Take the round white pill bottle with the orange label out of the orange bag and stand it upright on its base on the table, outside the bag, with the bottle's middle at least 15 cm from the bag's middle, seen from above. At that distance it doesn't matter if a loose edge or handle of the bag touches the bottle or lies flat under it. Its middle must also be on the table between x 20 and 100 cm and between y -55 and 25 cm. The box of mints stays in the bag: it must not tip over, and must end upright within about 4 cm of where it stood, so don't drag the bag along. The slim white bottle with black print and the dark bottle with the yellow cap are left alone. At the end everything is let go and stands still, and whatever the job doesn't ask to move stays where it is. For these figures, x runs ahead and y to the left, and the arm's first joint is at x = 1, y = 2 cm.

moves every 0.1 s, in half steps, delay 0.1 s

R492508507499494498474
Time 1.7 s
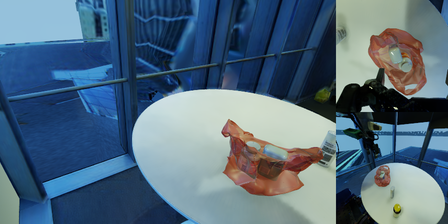C528 R591530346487599502418491444087e667441248

R483514513501488498474
R463530528501480496476
R446544542502472493486
R448540543500474494500
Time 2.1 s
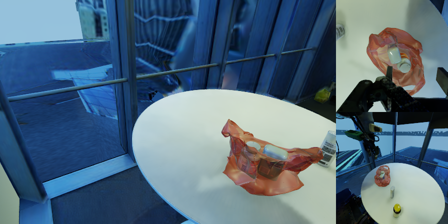C528 R588533347488599502422491438062e664441251

R444548549500474494500
R441550554502474493500
R440554556502474493500
R437562555501472491500
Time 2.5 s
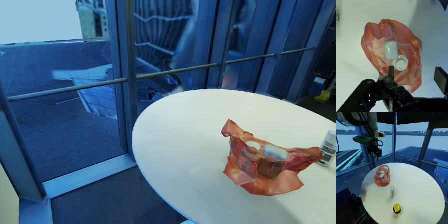C528 R581541352490600500429493430062e657440261

R437568555501472491500
R439570554501472491500
R444574550502472493500
R448578549502472493500
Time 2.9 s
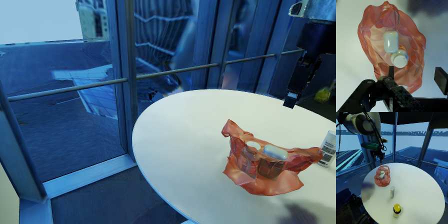C528 R573552358494600499439496421062e648442272

R453580546502472493500
R460578539502472493500
R466572533503474495500
R473562527503476495500
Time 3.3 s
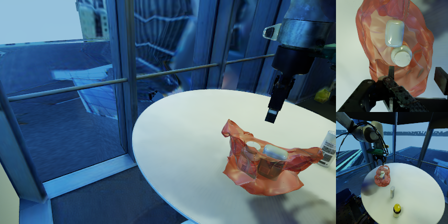C528 R568564362497600499449497414062e640445281

R478550523503480495500
R481536520503484497500
R485528519503486497500
R488522516502488499500
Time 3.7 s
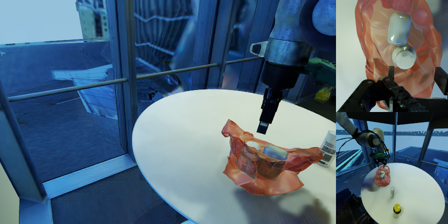C528 R566572363499600499455499411062e636447286

R491520513502488499500
R491518513502490499500
R491518513501490498500
R491518513503490497500
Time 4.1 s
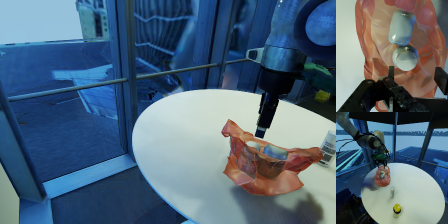C528 R566575364499600499458499409062e634449287

R491516511504492499500
R491510511502494499500
R493504511
R493500511
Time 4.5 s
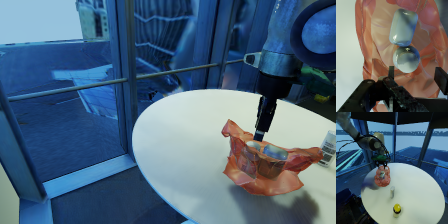C528 R566577364500600499460499409062e633449288

R493498511
R495498510
R496498507
R497500505
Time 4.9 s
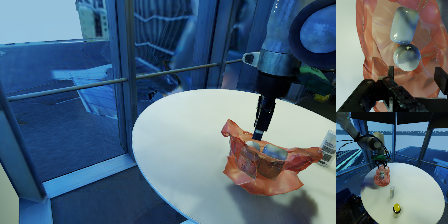C528 R565577365500600499461500408062e633450289

hold
hold
hold
hold
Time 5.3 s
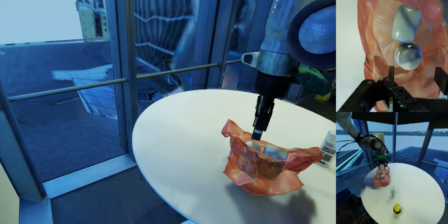C528 R565577365500600500461500408062e632450289

hold
R504506499
R506516498
R508534498
R508546498
R508544498
R507542496
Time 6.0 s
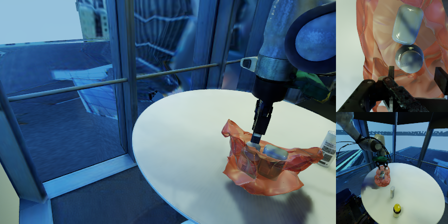C528 R565582365501600499461500408062e631451291

R507536496
R507532496
R506526494
R506524494
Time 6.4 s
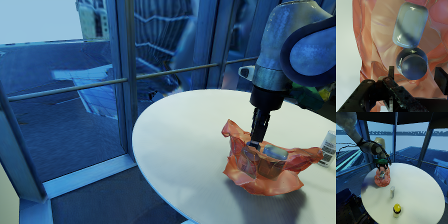C528 R565587365501600499461499408062e629453293

R506522494
R506522494
R506520494
R506514494
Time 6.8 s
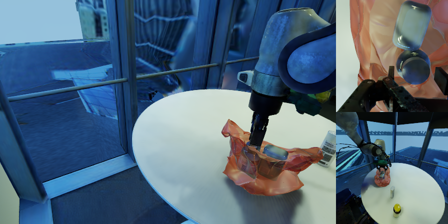C528 R565590365501600499461499408062e628454295

R506508494
R506504494502500501460
R506502494502500501460
R506500494502500499460
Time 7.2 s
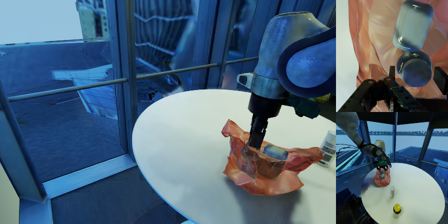C528 R565591365500600500462500408050e628455295

R506498494500500500460
R505496496500500500460
R505496496500500500460
R503496497500500500460
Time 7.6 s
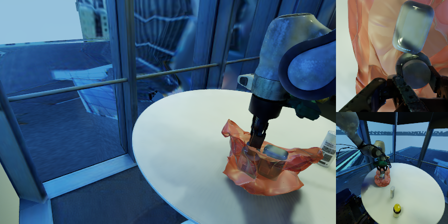C528 R566591365500600500462500408041e628454295

R503496497
R502496499
R500496500
R498496501
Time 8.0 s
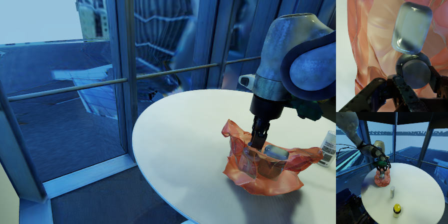C528 R566591364500600500462500408041e628454295

R499496502
hold
hold
hold
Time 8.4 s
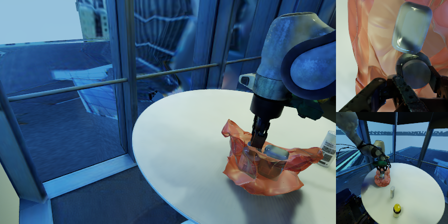C528 R566590365500600500462500408041e629453294

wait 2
R498488501
R496476501
R494446502
R494420500
R497386497
R497362497
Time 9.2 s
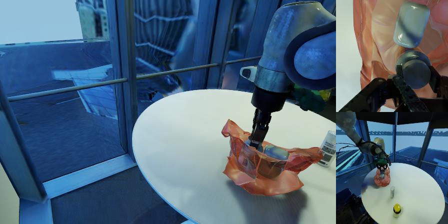C528 R566582366500600501462501408041e632451291

R499346502
R499342509
R504374534
R507410556
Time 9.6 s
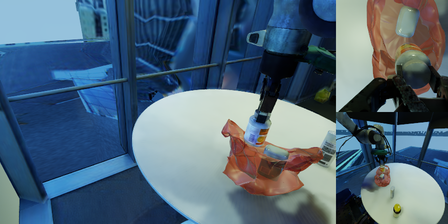C528 R566557368500600502462502408041e638446284

R510442574
R510474589493500498490
R507494598493500498490
R503508606493500498490
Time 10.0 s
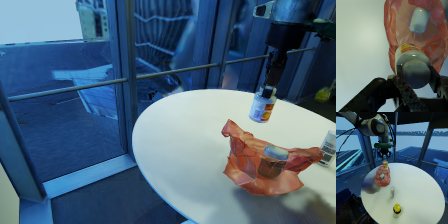C528 R570550380499600503461502408041e639447286

R495514581493500498490
R494518581493498498490
R493518586494498500490
R496516595494498500490
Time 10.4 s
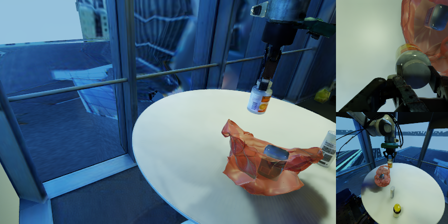C528 R572551391500600503461502408041e636451294

R495514579494498500490
R494530577494500500490
R492542578494500500490
R492554584494498500490
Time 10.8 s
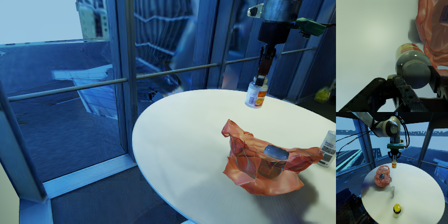C528 R574553401500600503461503408041e634455300

R491548567494498500490
R489562560494498500490
R488574550494500500490
R486586550494500502490
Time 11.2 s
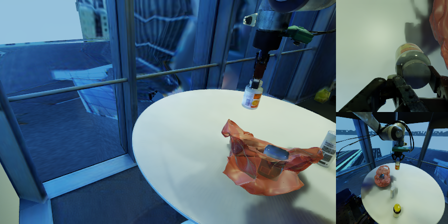C528 R576562410501600502461502408041e631461308

R485572540
R482580537
R482588529
R480592525
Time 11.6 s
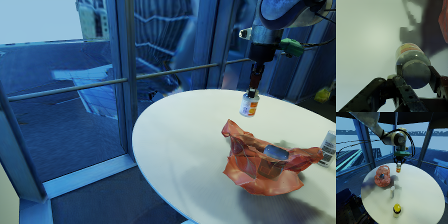C528 R577571413502600501461501408041e629466312

R481580520
R480572517
R481562514
R481554514
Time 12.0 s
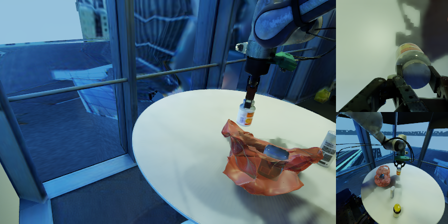C528 R577581414502600500461501408041e628470316

R481550512
R483544512
R482538510
R482534510
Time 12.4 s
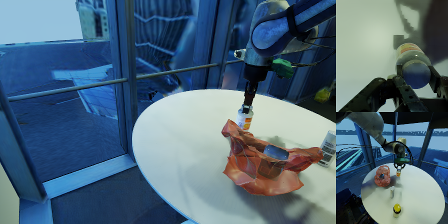C528 R576586414502600500461501408041e627472317

R482534510
R482534510
R482536510
R484532509
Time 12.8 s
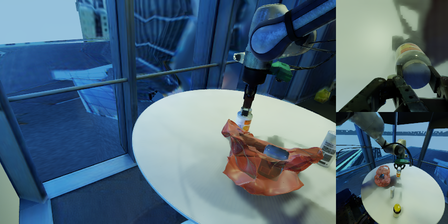C528 R576588414502600500461501408041e627473318

R484526509
R484522509
R484518509
R484516509
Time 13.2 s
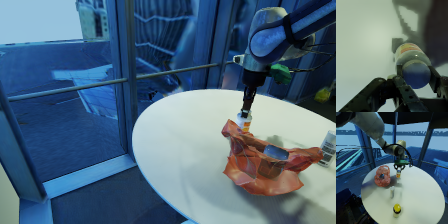C528 R576590414501600500461501408041e626474318

R486516509
R490512507
R493506504
R496502501
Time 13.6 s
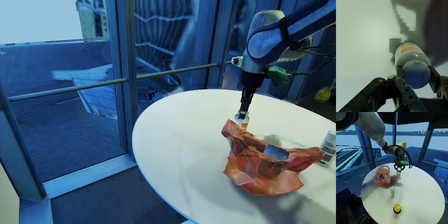C528 R574592415500600500461500408041e626476319

hold
R501496498
R501498498
R503498497
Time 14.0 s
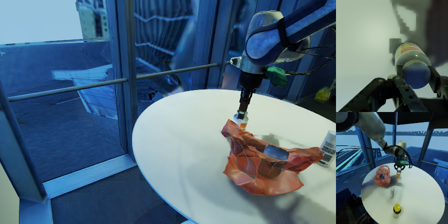C528 R574592416500600500461500408041e625476320

R503498497
R503498497
R501498498
R501498496
R501498496
R501498496
R501498496
R501498496
R501498496
R501498496
R501498498
R503498497
R503498497
R503498497500500500532
R503498497500500500532
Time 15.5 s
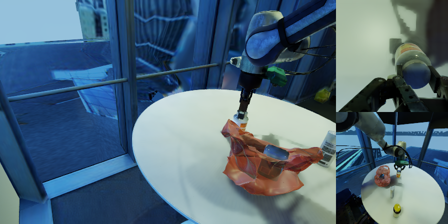C528 R574592416500600500461500408041e625476319

R503498497500500500532
R503500497500500500524
R503502497499500498516
R501504498499500498507
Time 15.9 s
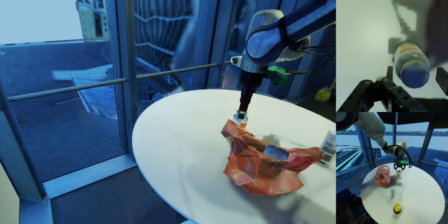C528 R574591416500600500461500408073e625476319

hold
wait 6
R501488502
R501476504
R501444504
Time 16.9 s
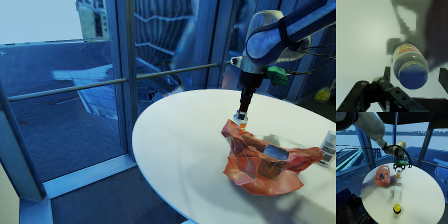C528 R574591415500600500462500408073e625475318

R501414504
R501392504
R501382504
R501402504
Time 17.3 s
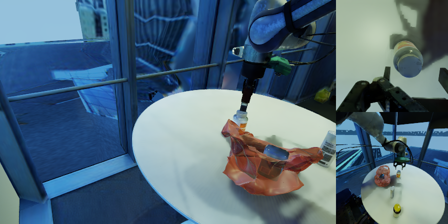C528 R574578415500600500462500408073e627471316

R501426504
R504460505
R502484506
R502498508
